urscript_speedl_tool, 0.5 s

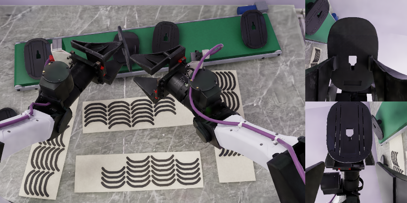R -18 667 374, -67 14 73, 5 99 -15, 85. L -76 675 424, 51 12 85, -2 -99 15, 64. Camera 863, 2 92 39, 100 -2 0

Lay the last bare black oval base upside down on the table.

speedl(in_tool([0.003, 0.005, 0.030, 0.01, 0.01, 0.01]), a=5) # right
rq_move(0) # right
speedl(in_tool([0.000, -0.001, 0.000, 0.00, 0.00, 0.00]), a=5) # left
rq_move(109) # left
